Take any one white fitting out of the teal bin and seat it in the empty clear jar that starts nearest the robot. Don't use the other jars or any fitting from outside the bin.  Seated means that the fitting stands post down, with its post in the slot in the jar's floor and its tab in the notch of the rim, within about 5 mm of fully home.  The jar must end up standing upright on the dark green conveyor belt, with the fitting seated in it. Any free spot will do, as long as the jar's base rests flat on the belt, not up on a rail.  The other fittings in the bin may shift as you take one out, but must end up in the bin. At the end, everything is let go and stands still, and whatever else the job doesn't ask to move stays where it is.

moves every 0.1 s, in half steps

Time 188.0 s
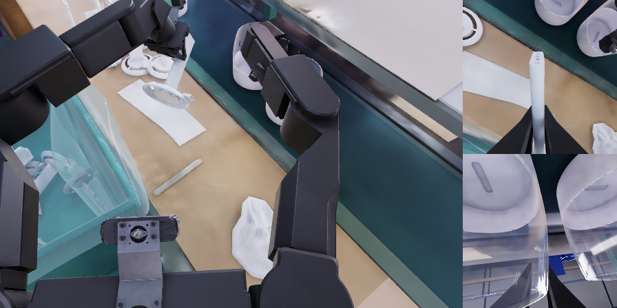C553 R545662451539577550433487573024e544617359 L474639422532590529590481460010e408598349

R498500500500500502525
R498502500498500502506
hold
hold
R494500500
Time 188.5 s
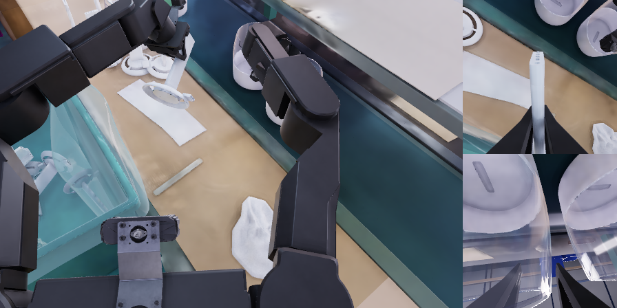C553 R546663451539578549434487574039e544617359 L474639422532590529590481460010e408598349

R492500500
R494500500
R490490493
R489478487
R475452476504496500500
R468422466508494500500
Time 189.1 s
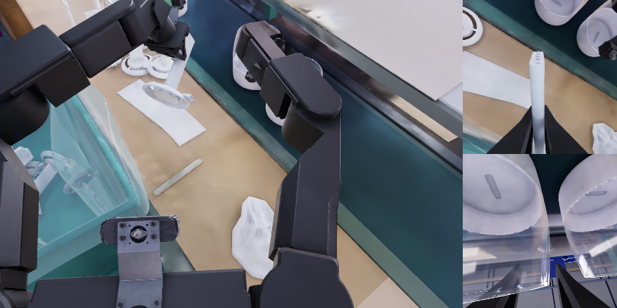C553 R543661448540579547435489575039e544616359 L474639422532590529590481460010e408598349

R462432472522472501500
R453458477536454500500
R448492469538446502500
R442518464536442502500
R440510462536442502500e591562453
